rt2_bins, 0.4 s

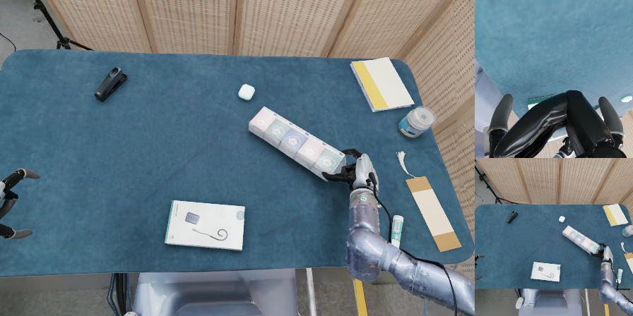R 455 -291 67, 55 68 -48, 78 -63 0, 66, tips -30 90 120, -42 147 132, -40 74 83, -54 73 72, -70 70 65. L 301 396 152, 21 -57 -79, 97 0 25, 101, tips 24 71 132, 33 163 131, 38 77 89, 45 79 65, 59 73 55. Camera 150 17 748, 42 -7 -91, 1 -100 8

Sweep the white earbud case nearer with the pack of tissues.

0 174 119 130 121 132 106 202 128 128 128 128 128 128 128 128 128 128 128 128 128 128 128 128 128 128 128 128 128 0 128 128 128 128 128 128 128 128 128 128 128 128 128 128 128
